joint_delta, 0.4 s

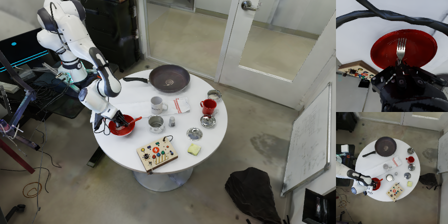R joints -28 36 -2 -117 70 152 -122, 553 -261 49, 43 26 -86, -50 87 1, 10. Camera 1063 -893 1061, -23 61 -76, 94 35 0

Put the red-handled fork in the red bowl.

R500499500498500500500524
